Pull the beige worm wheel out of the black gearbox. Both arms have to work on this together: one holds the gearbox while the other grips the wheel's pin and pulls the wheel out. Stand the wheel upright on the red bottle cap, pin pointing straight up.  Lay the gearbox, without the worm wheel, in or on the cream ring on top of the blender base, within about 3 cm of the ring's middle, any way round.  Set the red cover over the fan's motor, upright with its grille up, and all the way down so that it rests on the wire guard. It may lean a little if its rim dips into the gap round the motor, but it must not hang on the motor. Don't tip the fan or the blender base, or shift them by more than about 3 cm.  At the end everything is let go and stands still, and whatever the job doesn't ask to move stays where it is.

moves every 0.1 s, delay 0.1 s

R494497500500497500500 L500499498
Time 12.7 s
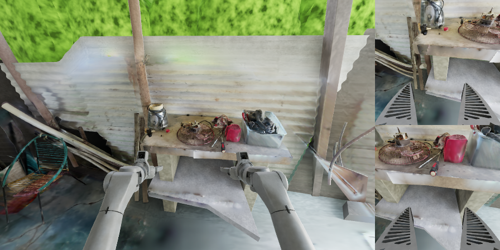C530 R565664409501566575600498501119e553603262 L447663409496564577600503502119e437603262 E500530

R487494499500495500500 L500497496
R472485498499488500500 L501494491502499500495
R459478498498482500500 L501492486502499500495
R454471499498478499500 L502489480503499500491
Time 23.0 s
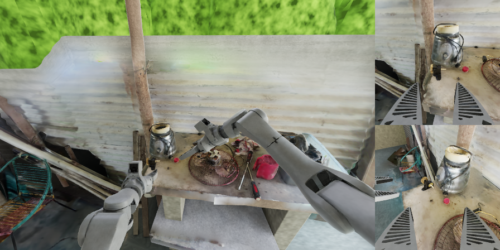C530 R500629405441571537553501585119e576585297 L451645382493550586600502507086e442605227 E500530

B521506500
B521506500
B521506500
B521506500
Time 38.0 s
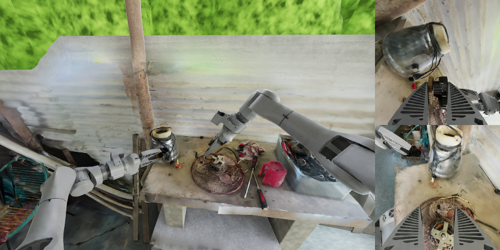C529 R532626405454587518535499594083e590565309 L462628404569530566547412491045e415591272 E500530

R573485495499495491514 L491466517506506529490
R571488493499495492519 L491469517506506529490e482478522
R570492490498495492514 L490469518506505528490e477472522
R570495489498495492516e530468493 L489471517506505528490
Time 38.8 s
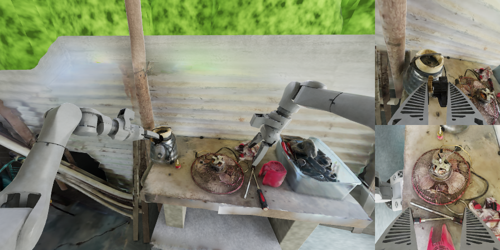C529 R586627394474597504519501598119e611545304 L457612415538567564592475471045e402571288 E500530

R562494495501497496500 L489475515506503523490
R552496496501497497500 L493480511505503517490
R542496496500498497500 L494482509504502511490
R527495499 L496489505502501506490
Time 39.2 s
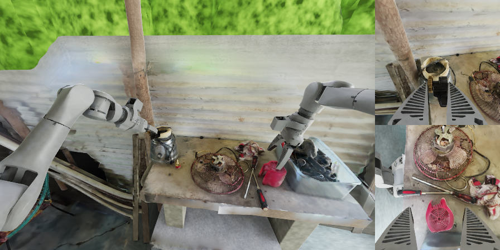C529 R609629390480598501515501599119e614539303 L453606420523571567594500467045e399560294 E500530

R514493502501499499500 L499494502e493484502
R505496502 L500497500e493488500
R500497502 L495495503
R498497501 L499496501
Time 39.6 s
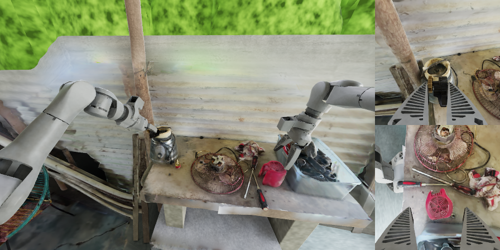C529 R613628390482598502514501599119e614538303 L453605420522571567594502466045e398556295 E500530

R498497501 L500498500
R498497501
R498497501
R499498501
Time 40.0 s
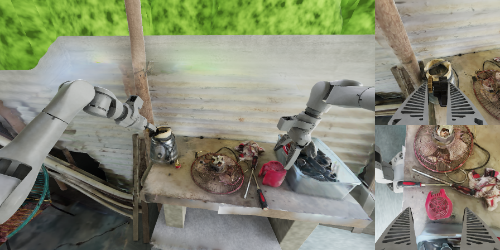C529 R613627391481598502514500599119e614538303 L453605420522571567594502467045e397556295 E500530

hold
hold
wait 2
R500503500 L502500506
R500507500 L503500511
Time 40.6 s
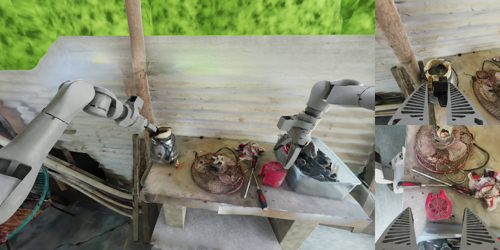C529 R612627391481598502514500599119e613538304 L454605420523571567594502466045e398555297 E500530

R500515501500500501500 L505497527
R500522501 L508496539e512471527
R499525501500500501496 L511492550e519463535
R498525501e493509504 L508485558502498500490
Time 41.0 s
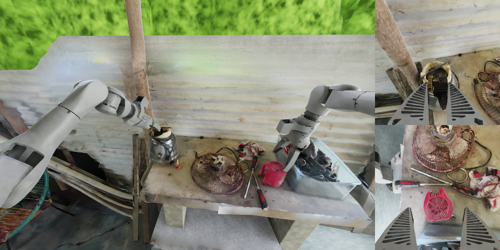C529 R613634391480598502514500599118e611541305 L457608432523572565594502465045e403548304 E500530

R498524500e493507504 L506495543
R499518503 L507506526
R498516503 L502517511
R498519499 L500517504
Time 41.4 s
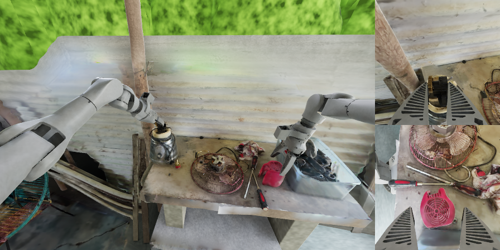C529 R613642392480598502514500599115e608545307 L459611444522571567594503467045e410542312 E500530

R497515499 L499514501
R497510500 L499515499
R498505500 L499508500
R498503500 L499504500
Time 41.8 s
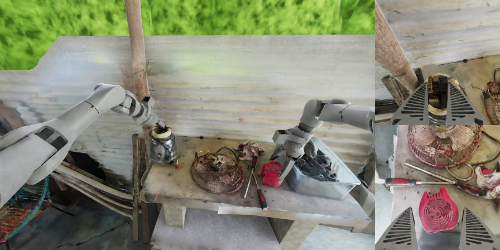C529 R612645391480598502514501599115e606547308 L460615444522571567594503467045e410544312 E500530

R498502500 L499502500
R499501500 L498502500
L498502501
hold
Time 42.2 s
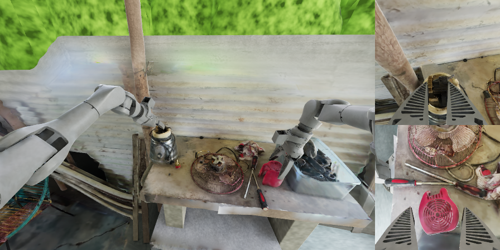C529 R612646391480598502513501599115e606548308 L459615444522571567594503467045e410544312 E500530

hold
hold
hold
R500500500500500500495 L500499500500500500518
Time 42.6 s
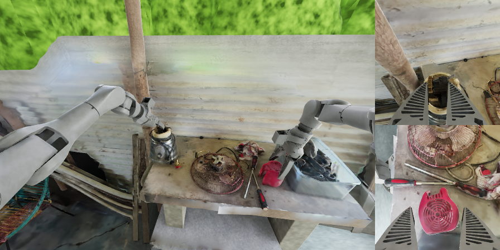C529 R612646391480598502514500599115e606548308 L459615444521571567594503467045e410544312 E500530

R500500500500500500495 L500499500500500500518
R500500500500500500490 L500500500500500500517
R500500500500500500490
R500500500500500500490
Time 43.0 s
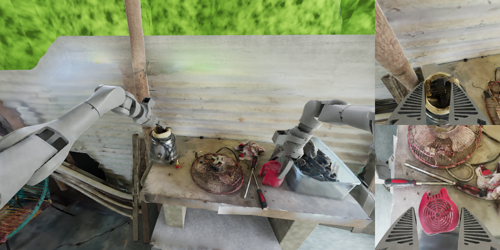C529 R612646391480598502514500599100e606548308 L459615444521571567594503467061e410544312 E500530

R500500500500500500490
R500500500500500500490
R500500500500500500490
R500500500500500500495
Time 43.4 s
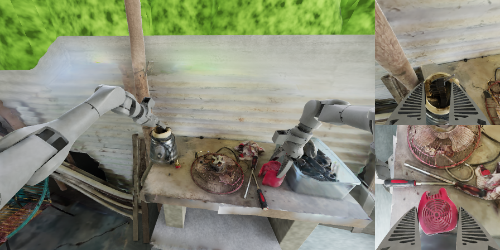C529 R612646392480598503514500599095e606548308 L459615444521571567594503467061e410544312 E500530

R500500500500500500495
R500500500500500500495
R500500500500500500505
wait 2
R500494500500501500500 L499494497
R500487500500503500500 L498487494
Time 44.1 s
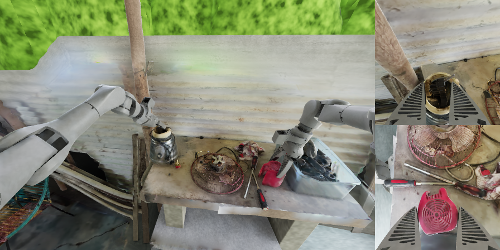C529 R611645391479598502514501599095e608546307 L459615444521571567594503467061e410544312 E500530

R498469501500507500500 L496477488
R496456503501511500500 L495472483
R482448508501516499500 L491467475
R470447510501519499500 L489466469
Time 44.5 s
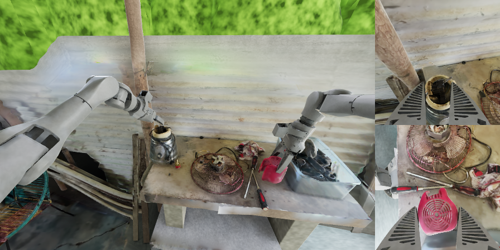C529 R608632391480598504529502596095e614537303 L457602439522570568594502467061e405542309 E500530

R460450512501520500500 L489473470e479491484
R458455512501520500500 L491480473e481488485
R453464513501519499500 L489484485
R449472512501518499500e483482518 L493488492
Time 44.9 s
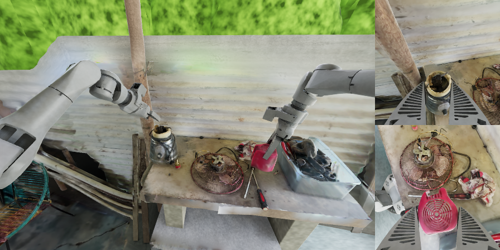C529 R591616396482598510556501583095e614527304 L454593429521571567594503467061e399540304 E500530

R455483509501514499500e482489518 L499496495
R463486509501511499500 L500499497e493485496
R475493505500508499500 L501501497e493482496
R485500501499505499500 L494491503
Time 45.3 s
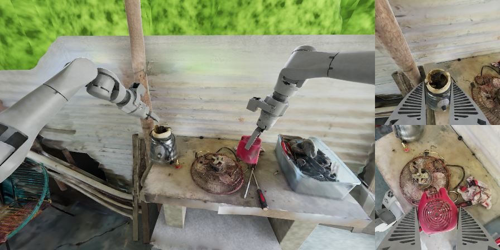C529 R576610399485598514569500572095e609524310 L454593427522572566594502466061e397537303 E500530

R494500501 L497493502
hold
L500503499
L500502499
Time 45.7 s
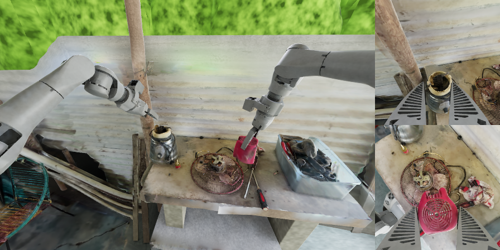C529 R574610399485598514571500571095e607524312 L453591428521571567594503467061e396535302 E500530

hold
hold
hold
hold
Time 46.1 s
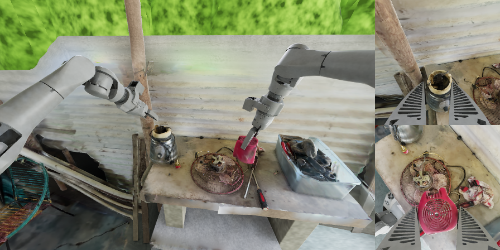C529 R574610399486598514571500571095e606524312 L453592428521571567594503467061e396535302 E500530

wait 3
R494500502
R487499503
R471500506
R459500508500499500500
R451500509
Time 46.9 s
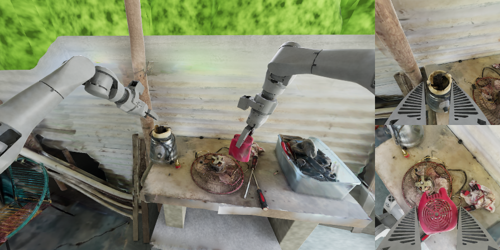C529 R564609402485598515571500571095e600524316 L453592428521571567594503467061e396535302 E500530

R450500509499498500500e463495519
R456502508e466494515
R464500512
R476505508
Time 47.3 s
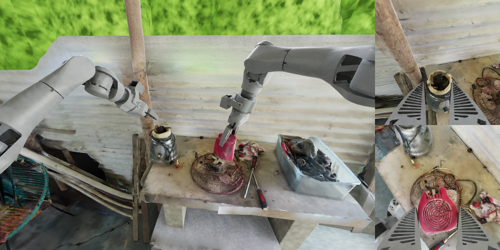C529 R547609405485598514570501571095e588525322 L453592428521571567594503467061e396535302 E500530

R485511503
R494515500
R497517500e500501500
R499519500e501501499
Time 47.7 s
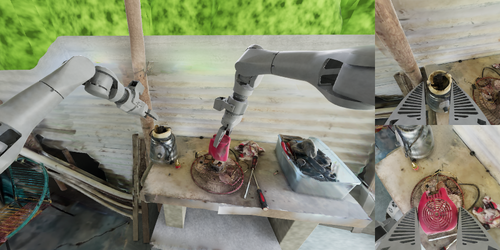C529 R542616405484598513570502572095e584526323 L453592428521571567594503467061e396535302 E500530

R501516505
R500518503
R501524499
R501524499
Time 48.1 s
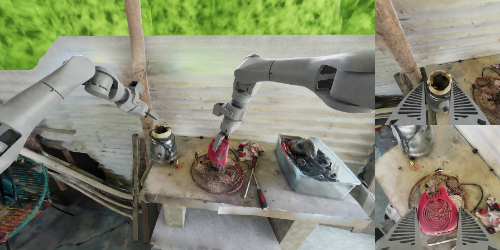C529 R543622406485598514570500572095e584529323 L453592428521571567594503467061e396535302 E500530

R500524499
R500520499
R500516500e500501500
R500508501e500497500
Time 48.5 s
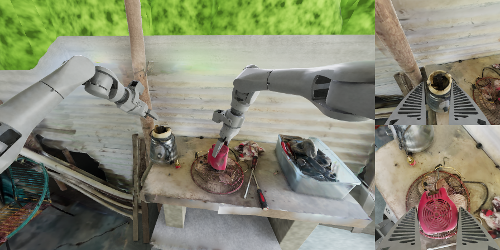C529 R543631405485598513570501572093e584532323 L453592428521571567594503467061e396535302 E500530

R500499504
R500498502501500500505
R501499502
hold
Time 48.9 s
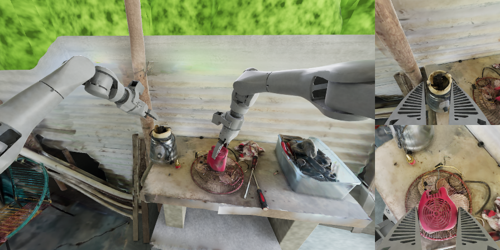C529 R543631406485598514570501572092e583532323 L453592428521571567594503467061e396535302 E500530

hold
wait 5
R500500500500500500514
R500500500500500500508
hold
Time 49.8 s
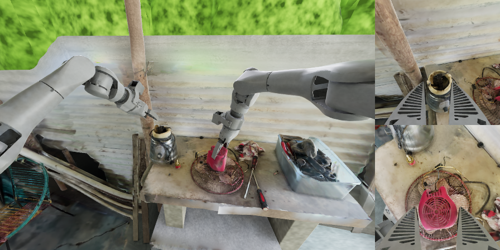C529 R543631406485598514570501572100e584532323 L453592428521571567594503467061e396535302 E500530

hold
hold
hold
R500499500500500500521
R500498500500500500521
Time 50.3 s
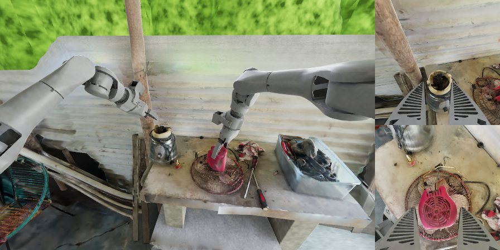C529 R543631406485598514570501572108e584531323 L453592428521571567594503467061e396535302 E500530

R501486499500500500512
R502474497
R504462496
R504456495
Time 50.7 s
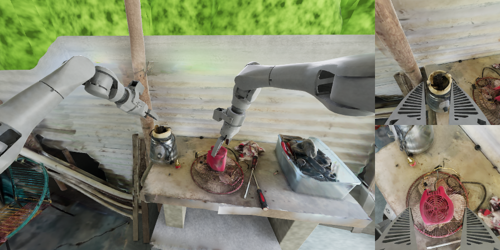C529 R544622405485598514570500572119e585527322 L453591428521571567594503467061e396535302 E500530

R504458495
R505462495e506470497
R503474495e504475497
R501480501
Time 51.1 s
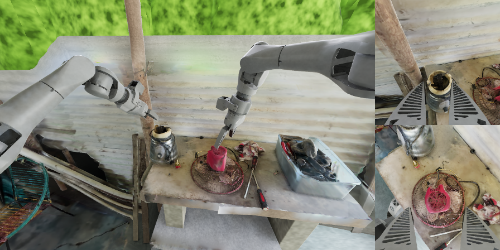C529 R546608403485598514570501571119e588518322 L453592428521571567594503467061e396535302 E500530

R499490500
R499498498
R500501498
R500501498
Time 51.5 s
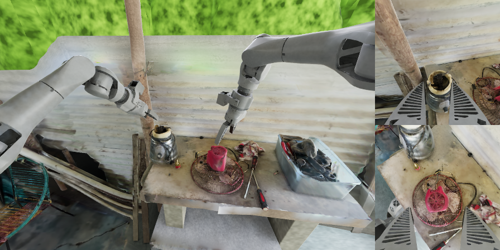C529 R545606404485598514570500572119e588515321 L453592428521571567594503467061e396535302 E500530

hold
hold
hold
hold
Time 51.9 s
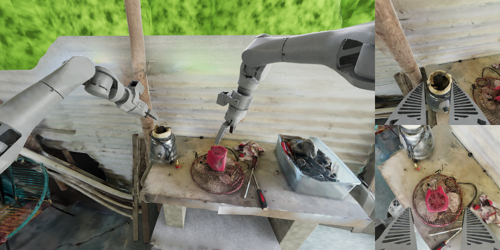C529 R545606404485598514570501572119e588515321 L453592428521571567594503467061e396535302 E500530

hold
hold
hold
hold
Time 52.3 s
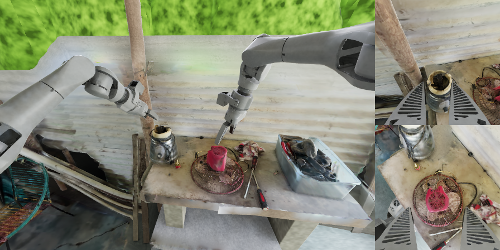C529 R545606403485598514570501572119e588515321 L453592428521571567594503467061e396535302 E500530

hold
hold
hold
hold
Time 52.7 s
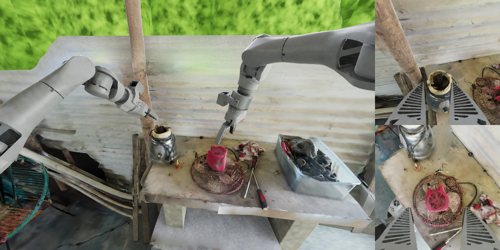C529 R545606403485598514570501572119e588515321 L453592428521571567594503467061e396535302 E500530

done
